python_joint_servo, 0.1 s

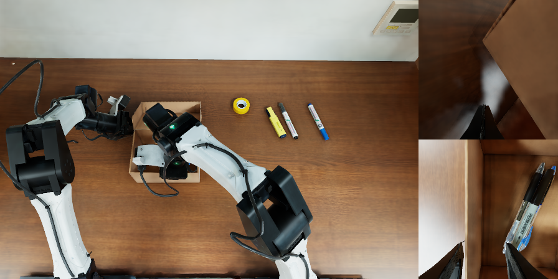R joints 43 120 98 -59 -11 -49, 301 75 89, -2 25 -97, 100 4 -1, 38. L joints 9 140 99 -50 51 10, 463 193 12, 12 -78 -61, -4 -62 78, 0. Camera 44 -31 835, 43 0 -90, 1 -100 1
right.servo_j([0.758, 2.098, 1.709, -1.030, -0.187, -0.851])
right.gripper.move(0.038)
left.servo_j([0.157, 2.442, 1.734, -0.871, 0.899, 0.180])
left.gripper.move(0.000)

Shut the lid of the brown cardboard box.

right.servo_j([0.759, 2.064, 1.670, -1.009, -0.193, -0.847])
right.gripper.move(0.039)
left.servo_j([0.140, 2.404, 1.717, -0.861, 0.901, 0.160])
